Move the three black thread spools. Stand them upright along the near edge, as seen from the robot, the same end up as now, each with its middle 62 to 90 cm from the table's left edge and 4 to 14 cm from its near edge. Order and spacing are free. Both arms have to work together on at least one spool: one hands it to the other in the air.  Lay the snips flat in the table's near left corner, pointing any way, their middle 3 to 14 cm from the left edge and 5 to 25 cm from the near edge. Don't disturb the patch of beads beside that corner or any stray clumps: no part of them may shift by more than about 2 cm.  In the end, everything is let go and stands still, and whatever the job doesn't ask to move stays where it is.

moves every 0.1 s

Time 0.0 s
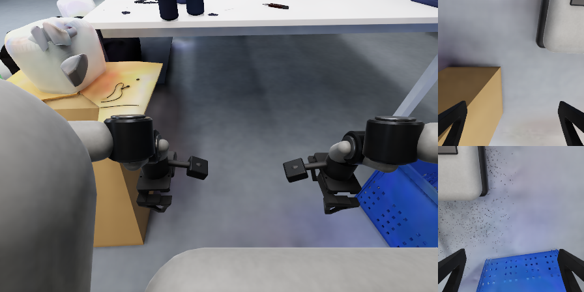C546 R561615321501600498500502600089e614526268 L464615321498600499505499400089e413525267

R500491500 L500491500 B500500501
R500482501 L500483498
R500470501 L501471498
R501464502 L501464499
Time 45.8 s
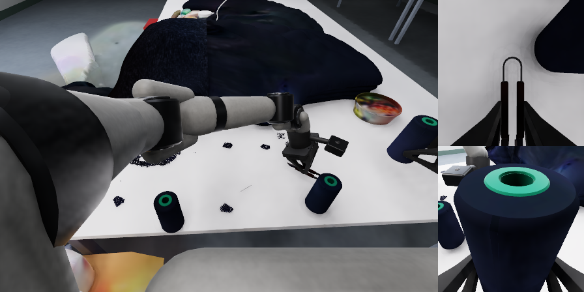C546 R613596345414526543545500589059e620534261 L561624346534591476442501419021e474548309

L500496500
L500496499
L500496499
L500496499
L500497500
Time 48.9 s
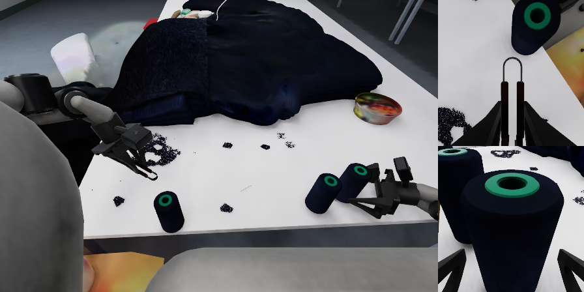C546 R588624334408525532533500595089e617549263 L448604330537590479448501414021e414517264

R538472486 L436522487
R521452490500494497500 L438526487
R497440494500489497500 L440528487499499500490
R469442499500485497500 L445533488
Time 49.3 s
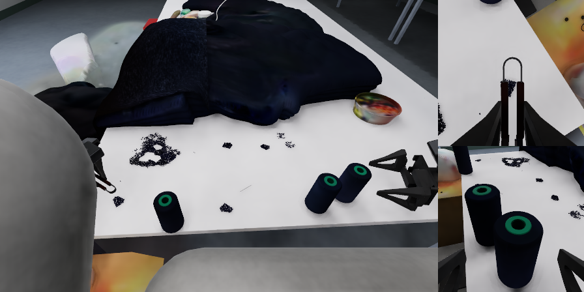C546 R592606330407528522523499597089e620536259 L422612326536591479450500413021e412523265

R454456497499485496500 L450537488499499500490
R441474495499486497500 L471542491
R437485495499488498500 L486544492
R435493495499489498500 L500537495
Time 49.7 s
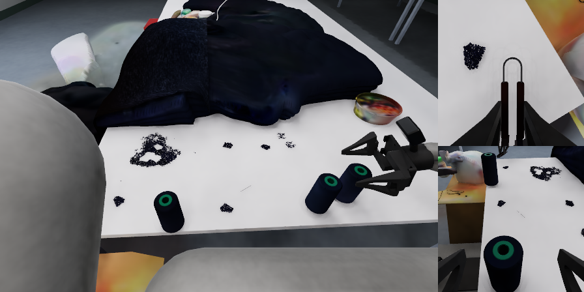C546 R569597328406533503503500600089e619527259 L409627324536591479451500413021e412534270

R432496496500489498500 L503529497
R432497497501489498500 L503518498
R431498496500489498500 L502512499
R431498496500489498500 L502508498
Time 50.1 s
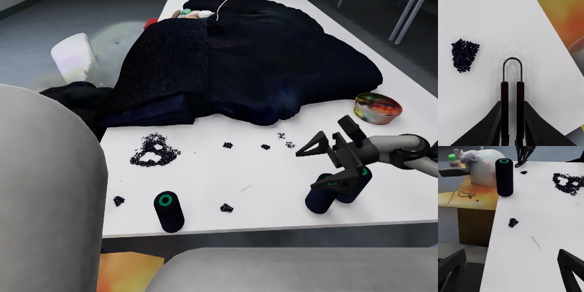C546 R542597326408537488488500599089e617531264 L410633324537591479451500413021e413539273

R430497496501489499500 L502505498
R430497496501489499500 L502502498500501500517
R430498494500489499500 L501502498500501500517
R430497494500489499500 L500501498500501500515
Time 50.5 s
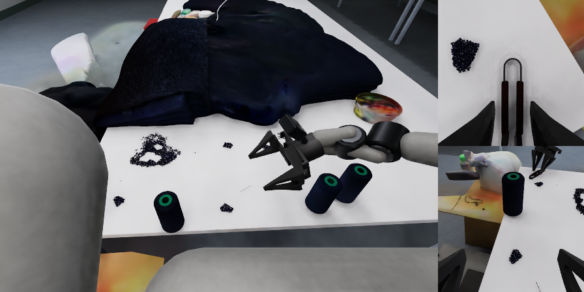C546 R516597325412539475473501596089e612540275 L410634324537591479451500413035e413539273

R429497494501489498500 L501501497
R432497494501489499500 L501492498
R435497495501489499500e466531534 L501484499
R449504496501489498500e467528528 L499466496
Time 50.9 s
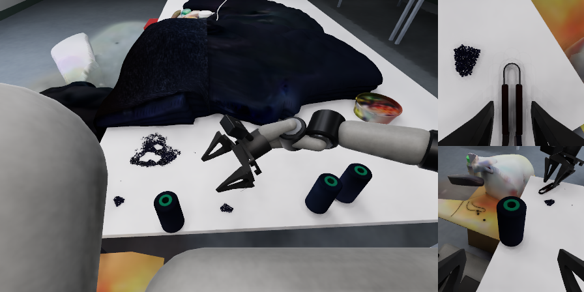C546 R490597323417542463459499591089e601550288 L411630323537590479450500414036e413536271

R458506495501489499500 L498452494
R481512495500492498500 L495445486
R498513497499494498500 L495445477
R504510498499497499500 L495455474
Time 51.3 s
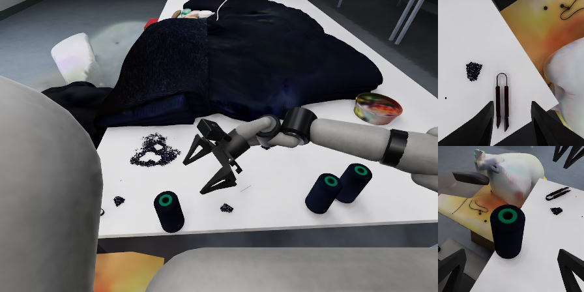C546 R483601323422545456451499587089e594556294 L411610317537590479449501414036e411521261

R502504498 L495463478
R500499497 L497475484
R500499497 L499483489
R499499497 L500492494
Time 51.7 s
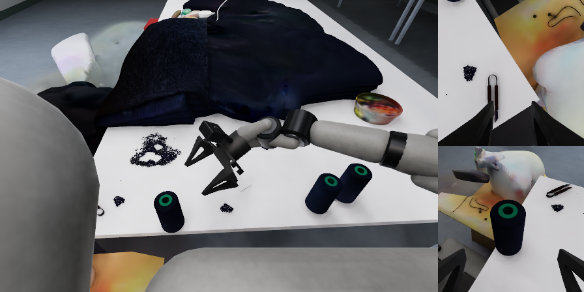C546 R484601323422544456451500587089e594556293 L410601312536591480450501414036e412514254

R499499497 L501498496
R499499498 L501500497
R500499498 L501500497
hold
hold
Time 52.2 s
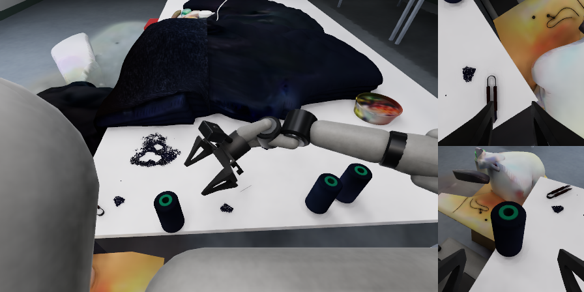C546 R483601323422544456450499587089e594557293 L410600311536591479450500414036e412513253

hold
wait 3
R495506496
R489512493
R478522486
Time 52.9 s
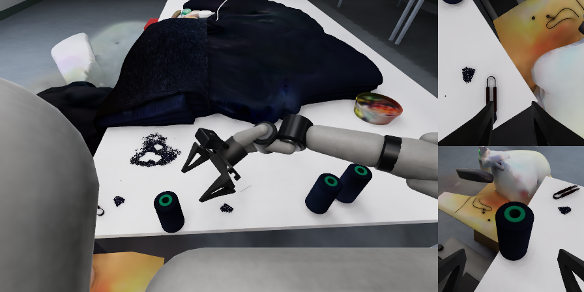C546 R481605319423544454448500586089e592559293 L410600311536591479450500414036e412513253

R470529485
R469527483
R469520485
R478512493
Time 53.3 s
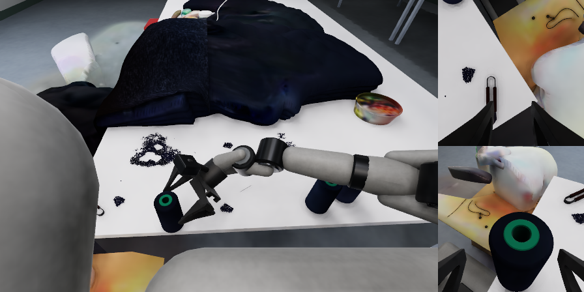C546 R471614312423544453448500585089e586567294 L410600311536591479450500414036e412513253

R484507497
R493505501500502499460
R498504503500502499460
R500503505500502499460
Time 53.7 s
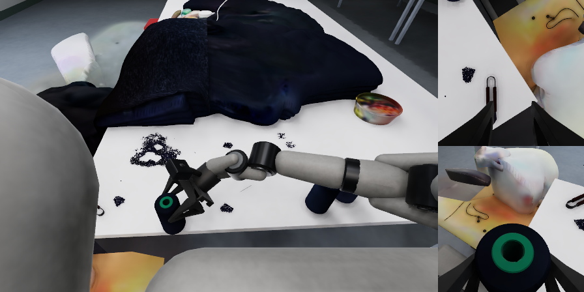C546 R467615310423543453448499585056e583569295 L410600311536591479450500414036e412513253

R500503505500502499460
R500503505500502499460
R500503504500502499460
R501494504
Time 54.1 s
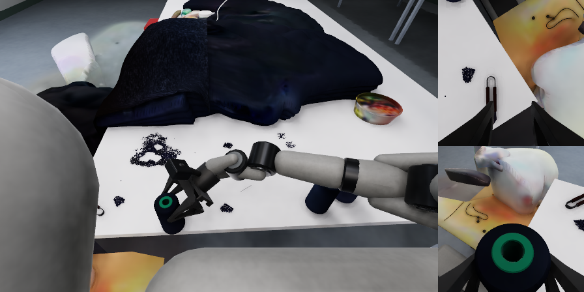C546 R466615310423543453448499585056e583568295 L410600311536591479450500414036e412513253

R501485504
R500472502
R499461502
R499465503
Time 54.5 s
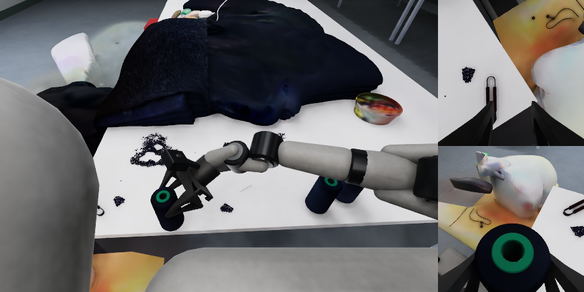C546 R466606310423544453448501585056e585565296 L410600311536591479450500414036e412513253

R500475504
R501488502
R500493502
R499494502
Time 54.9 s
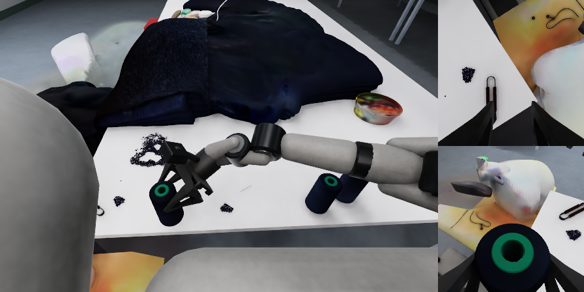C546 R467603310423544453448500586056e585562296 L410600311536591479450500414036e412513253

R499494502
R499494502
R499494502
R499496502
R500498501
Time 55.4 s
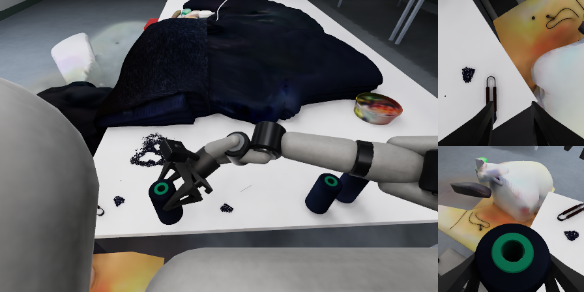C546 R466602311423544454449500586056e586562296 L410600311536591479450500414036e412513253

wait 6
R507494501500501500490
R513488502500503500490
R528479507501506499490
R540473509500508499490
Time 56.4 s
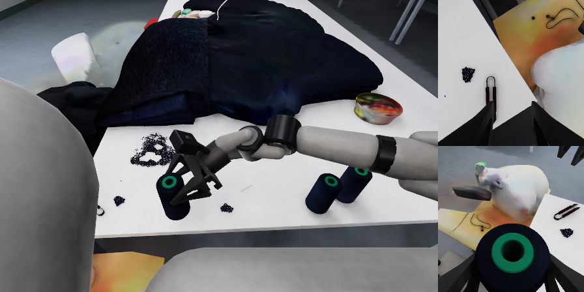C546 R473595311420543458453500588056e593556293 L410600311536591479450500414036e412513253

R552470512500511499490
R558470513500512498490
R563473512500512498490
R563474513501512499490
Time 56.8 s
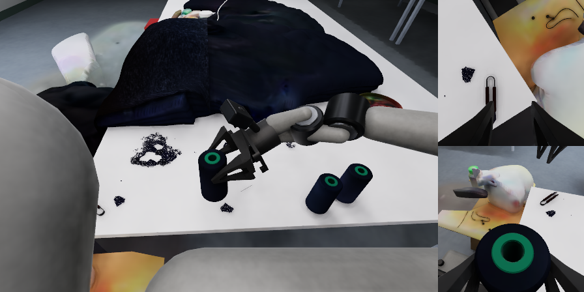C546 R496582316415543471468501595056e609539280 L410600311536591479450500414036e412513253

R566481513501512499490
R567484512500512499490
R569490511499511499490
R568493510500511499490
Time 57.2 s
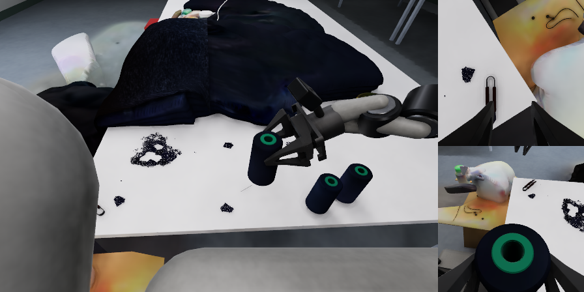C546 R521575322411543487485499599056e617522262 L410600311536591479450500414036e412513253

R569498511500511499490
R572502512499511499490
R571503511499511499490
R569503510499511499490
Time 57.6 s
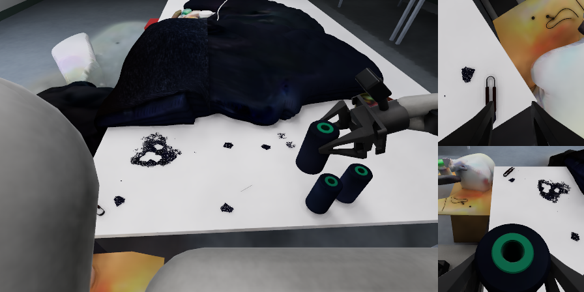C546 R549574328410544502501498600056e616512251 L410600311536591479450500414036e412513253

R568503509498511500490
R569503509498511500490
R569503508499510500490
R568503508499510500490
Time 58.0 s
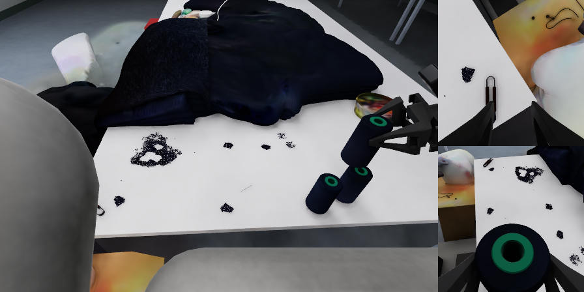C546 R577574333411544516517499598056e616509248 L410600311536591479450500414036e412513253

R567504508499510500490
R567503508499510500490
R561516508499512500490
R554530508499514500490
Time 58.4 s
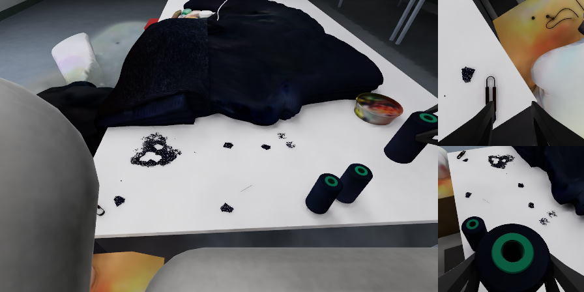C546 R604577338416544532535499594056e617512250 L410600311536591479450500414036e412513253

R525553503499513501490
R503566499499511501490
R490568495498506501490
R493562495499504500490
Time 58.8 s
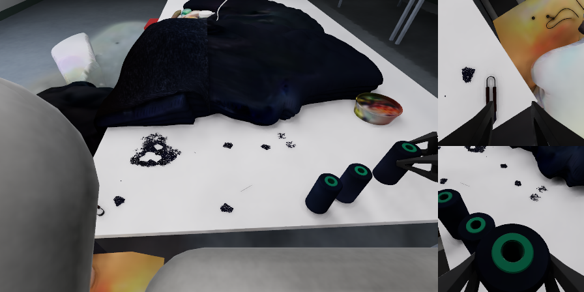C546 R606601338421544543548500588056e619523255 L410600311536591479450500414036e412513253

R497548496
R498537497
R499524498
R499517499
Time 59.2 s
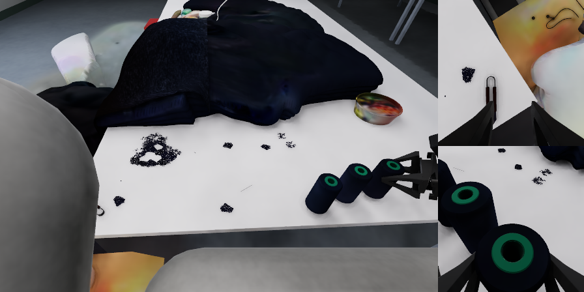C546 R606614338422544544549501587056e619532259 L410600311536591479450500414036e412513253

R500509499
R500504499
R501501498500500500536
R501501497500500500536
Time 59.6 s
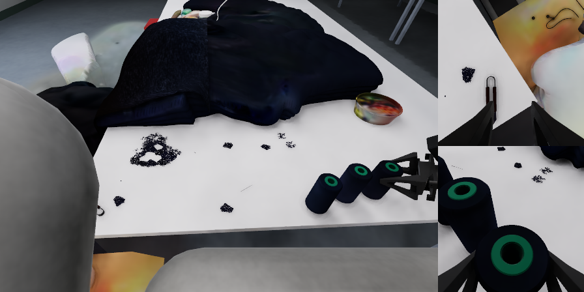C546 R606615338422544544549500587069e619534259 L410600311536591479450500414036e412513253

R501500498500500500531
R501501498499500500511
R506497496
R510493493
